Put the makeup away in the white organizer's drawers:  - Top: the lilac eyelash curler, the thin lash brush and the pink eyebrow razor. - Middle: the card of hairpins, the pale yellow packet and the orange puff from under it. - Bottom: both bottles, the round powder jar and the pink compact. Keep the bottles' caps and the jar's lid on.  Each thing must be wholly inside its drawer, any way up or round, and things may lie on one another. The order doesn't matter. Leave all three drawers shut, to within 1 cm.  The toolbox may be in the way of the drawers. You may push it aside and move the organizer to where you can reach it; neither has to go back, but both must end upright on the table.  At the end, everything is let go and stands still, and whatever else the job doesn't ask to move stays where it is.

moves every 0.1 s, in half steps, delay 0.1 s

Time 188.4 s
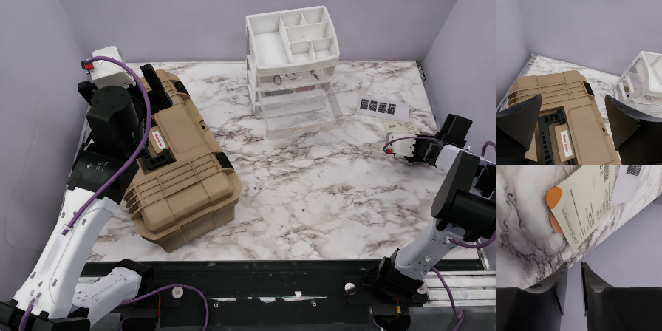C560 R632729397503575566506434575017 L442643383483506598597483517088

R503506495
R502506494
R501506496
R501506496
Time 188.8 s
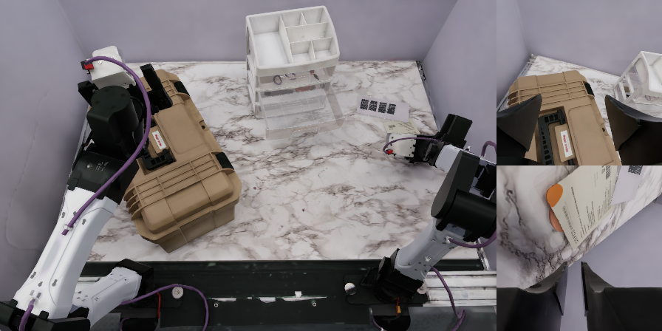C560 R632729397504575566505434575017 L442643383483506598597483517088

R499506497
R499504497
R498504496
R498502496
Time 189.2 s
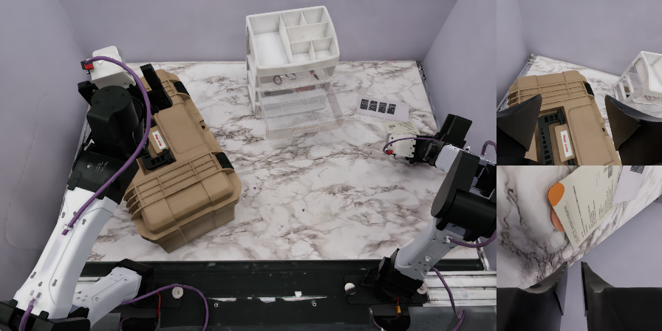C560 R632730397505576565505435576017 L442643383483506598597483517088

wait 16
R498502506
R498506511500496500500
R499508516
R498512520502494501500
R498512520502494501500
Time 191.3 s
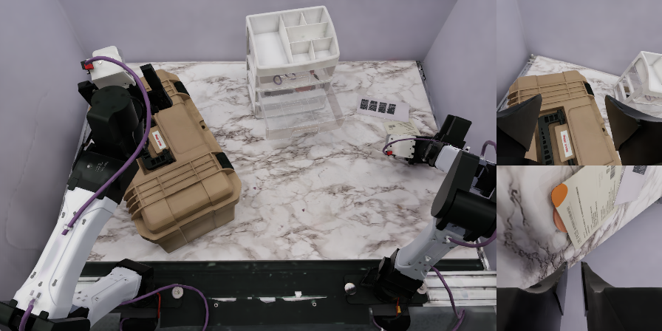C560 R632731396504576564505435576017 L442643383483506598597483517088

R499512523503494499500
R500510524506494499500
R500506524506496499500
R500508522507496500500
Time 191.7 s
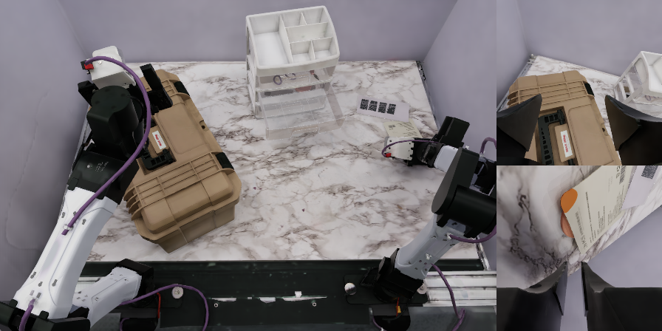C560 R632734397503577563504436577017 L442643383483506598597483517088

R501510520507496500500
R499512519506496499500
R499518516
R496520512
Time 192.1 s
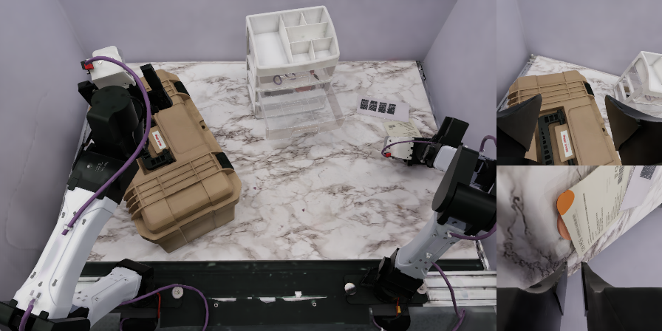C560 R632734398503576565503435576017 L442643383483506598597483517088

R498522511
R496522509
R496522509
R496520509
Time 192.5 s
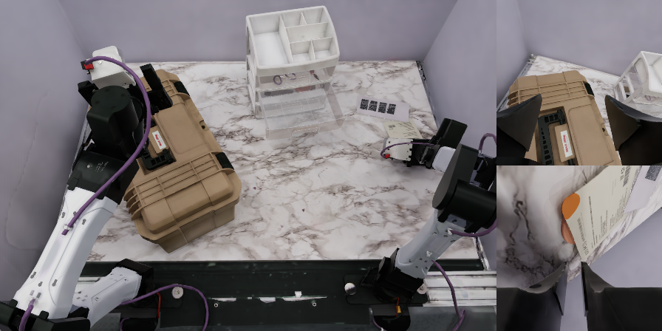C560 R632736398503576565503435576017 L442643383483506598597483517088

R498520511
R496524509
R495528507
R493532503
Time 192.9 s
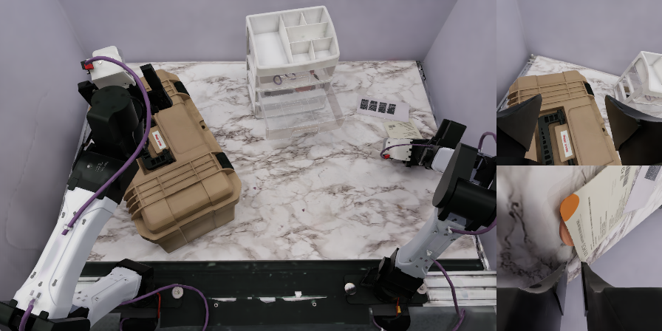C560 R633736399504575566502434575017 L442643383483506598597483517088

R491536499
R491540496497498505500
R500500500500500500500
R500500500
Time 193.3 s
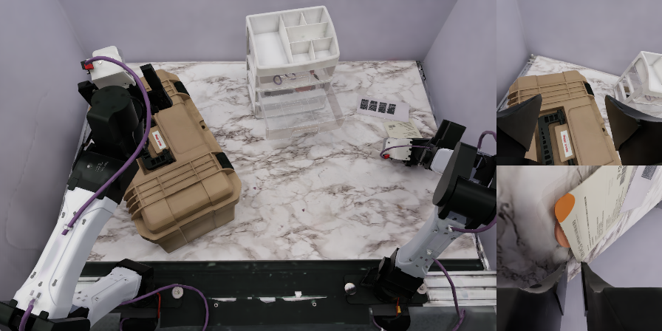C560 R633736400505573568500432573017 L442643383483506598597483517088

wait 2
R493502503494500505500
R487502505489498509500
R488502514489500509500
R488502521493500507500
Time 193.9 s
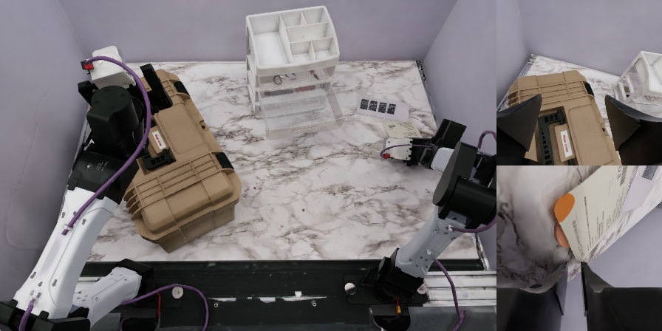C560 R633736400504575566501434575017 L442643383483506598597483517088

R490502525497500505500
R491506528
R495508521499500504492
R496508517502502504492
